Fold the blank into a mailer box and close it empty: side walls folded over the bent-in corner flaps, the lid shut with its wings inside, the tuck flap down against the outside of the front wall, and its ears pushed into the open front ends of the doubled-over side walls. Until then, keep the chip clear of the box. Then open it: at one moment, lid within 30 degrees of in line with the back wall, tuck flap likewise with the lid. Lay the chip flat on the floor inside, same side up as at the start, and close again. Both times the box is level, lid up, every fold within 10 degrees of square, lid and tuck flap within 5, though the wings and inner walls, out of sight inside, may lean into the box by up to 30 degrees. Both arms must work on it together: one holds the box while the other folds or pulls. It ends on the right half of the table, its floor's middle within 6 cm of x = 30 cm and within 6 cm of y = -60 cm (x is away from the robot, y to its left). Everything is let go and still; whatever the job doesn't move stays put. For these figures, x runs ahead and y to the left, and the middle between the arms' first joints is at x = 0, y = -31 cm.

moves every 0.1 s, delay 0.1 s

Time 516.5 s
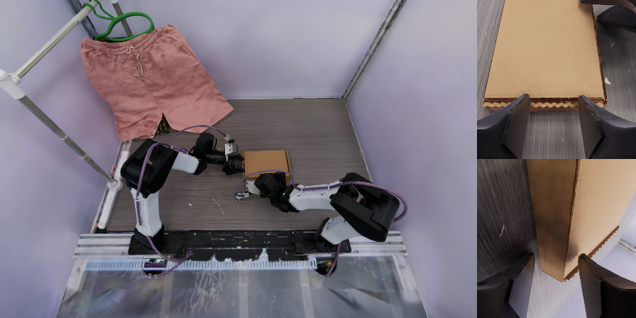C560 R543708346498568573494427568043 L506702358596528505505499400051

R494492506502499502500
R493492506502499502500
R493492506502499502500
R493492507503499502500
R493492507503499503500
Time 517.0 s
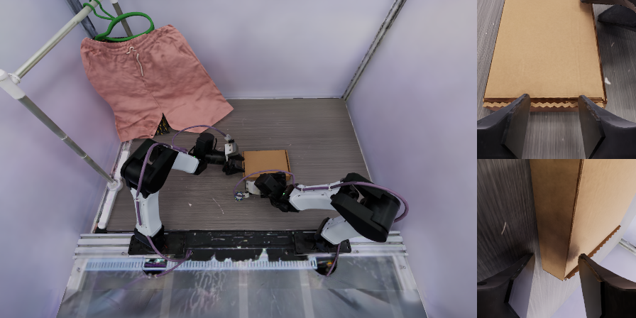C560 R543708346498569572494428569043 L506702358596528505505499400051

R493492507503499503500
R493492507503500503500
R494492506504500503500
R495493505504500502500
R497495504503500502500
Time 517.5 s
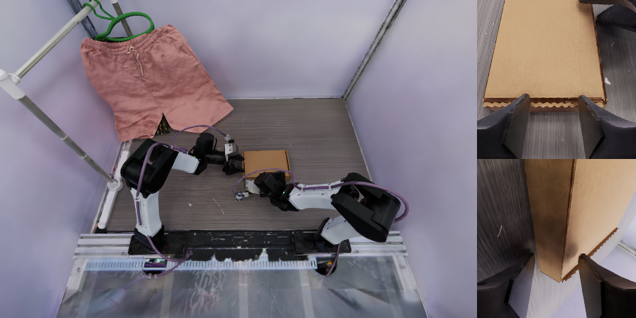C560 R542707347497569572494428569043 L506702358596528505505499400051

R497495503503500502500
R498496502
R499498502
R500499501
hold
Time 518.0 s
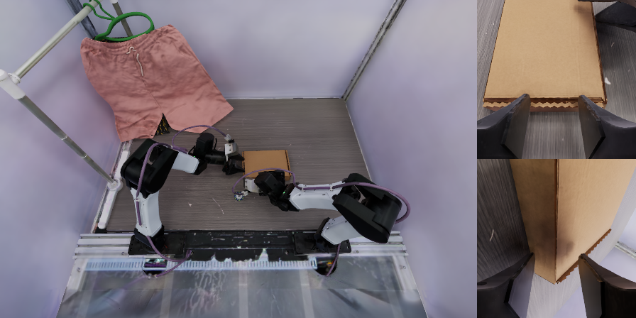C560 R540706348495567574496426567043 L506702358596528505505499400051

R502501499
R503501499
R503502499
R503502499
R502502499
R502502498
R502502498
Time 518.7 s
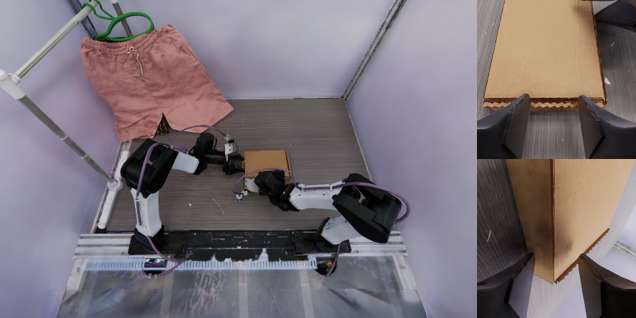C560 R541705348496566575496425566043 L506702358596528505505499400051

R502502498
R502502499
R502502499
R507501490498501497500 L499496500
R511499480496502494500 L499493499499500500500
R510484481496502496500 L499489499
R505470483497501498500 L500485500
R503467490498501500500 L501484502
R497472502501505508534 L503484503504500498500
R494482509502508514534 L504485504505501497500
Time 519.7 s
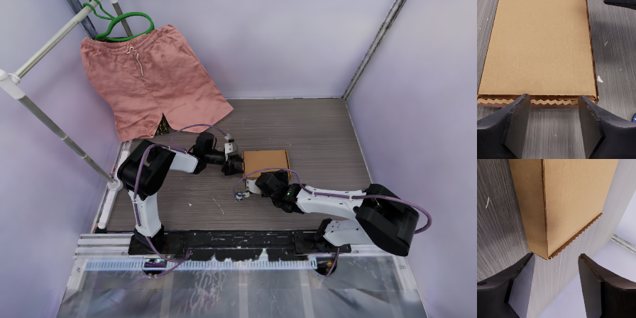C560 R542696345496566575497425566054 L505701356595530504505495400051

R495491513502511519524 L493488505505500498500
R493491516503513524500 L482491505505500498500
R488489518504513528500 L483497504505498502538
R485488518505513530500 L486505502505496505538
R485488518505512530500 L493514495504496508526
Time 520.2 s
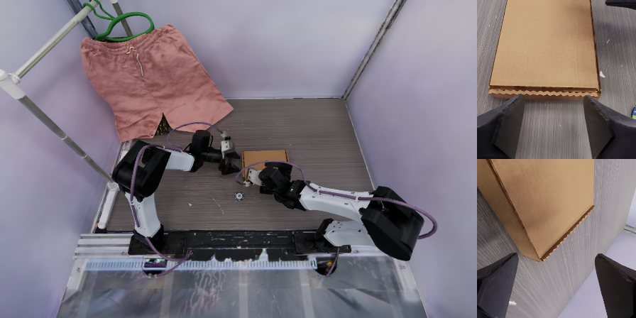C560 R543695348495563578521425562077 L501699358595531506508496400088

R487488519505512530500 L496520494504496510500
R488488519505512530500 L499519493504496511500
R488489518505512530500 L501516494505496510500
R488489517505511529500 L503513497506497507500
R489490517505511529500 L505510501506498503500
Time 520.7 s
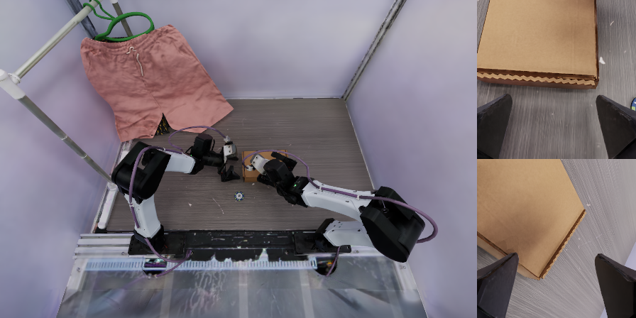C560 R542693354492556582551431552077 L501705354591541508511495401089

R490491517505511529500 L506509503506499501500
R491491517505511529500 L507511504506499501500
R487495521505511528500 L506511503505499501500
R483499524504511527500 L505512503504499501500
R480503527504511526500 L503509503504499500500
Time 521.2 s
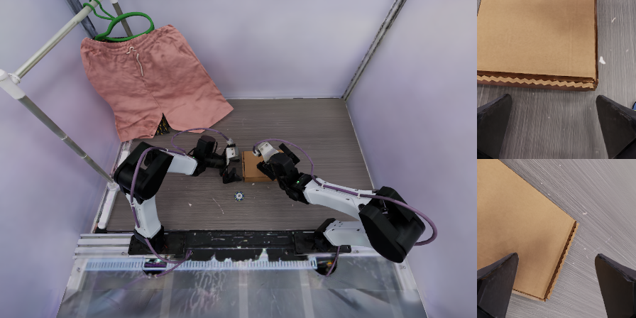C560 R541691361492548587576446537077 L502707354590543509511496401089

R478500529504510527500 L502507504505499500500
R475492534507511529500 L503506504505499500500
R474486538508511530500 L502506504504499500500
R473486538509511529500 L502506503504499500500
R475488537508511529500 L502506502504500500500
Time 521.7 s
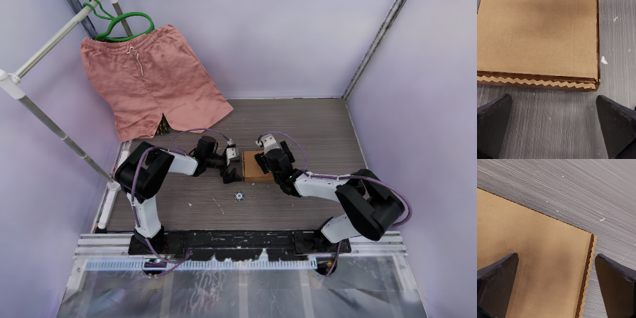C560 R537695369494545589591465523077 L502708354590543510512497401089

R476489536508512528500 L501504502503500500500
R478489536508513528500 L501501502
R480490536508512526500 L501499502
R482491534507512524500
R486490527506509519500
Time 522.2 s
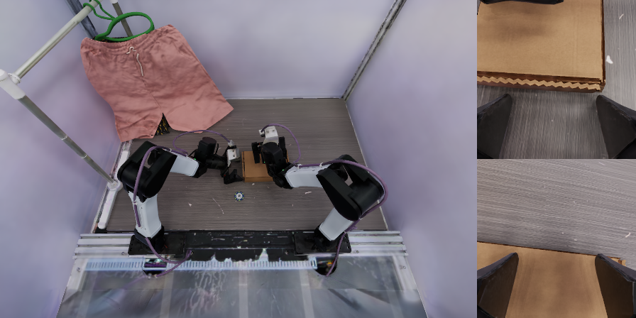C560 R531697378496540592599489509077 L503709355590542511512500401089

R490488520505505513500
R493487514505502508500
R494494513505501505500
R494499512505501505500
R494501511504501504500
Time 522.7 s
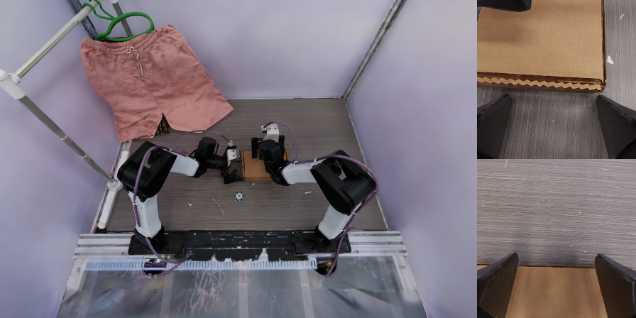C560 R529697381497537593600496505077 L503709355590542511512500401089

R495502509503501504500
R496501508503500504500
R496502508503500504500
R497505506502500503500
R498507505
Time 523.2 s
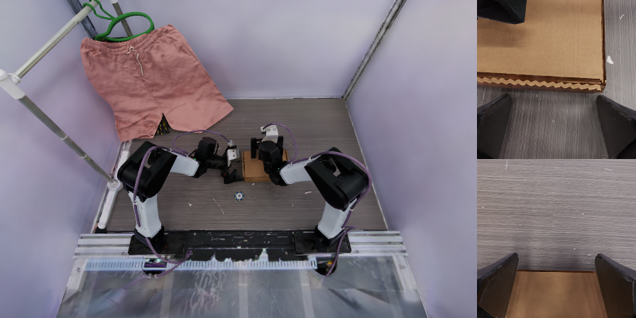C560 R528699383497536593600497504077 L503709355590542511512500401089

R499506504500500502500
R499505503
R499503503
R499503503
R499503503
R499503503
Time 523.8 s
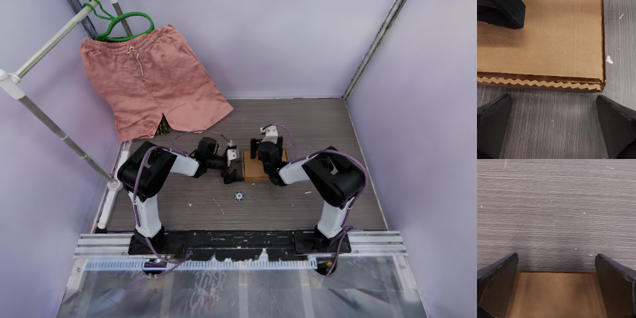C560 R528700383497536593600497504077 L503709355590542511512500401089

R499503503
R499502502
R498500502
R498498502
R497498501
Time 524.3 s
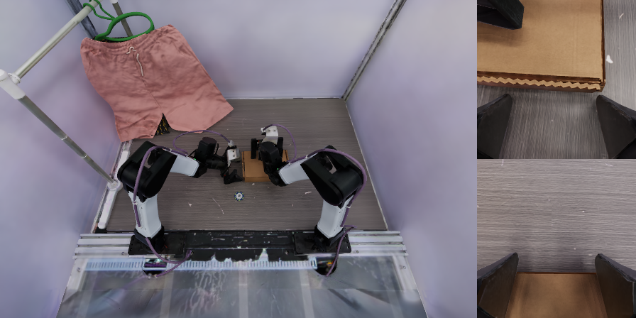C560 R529701383498536593600498503077 L503709355590542511512500401089

R498499500
R498499500
hold
hold
hold
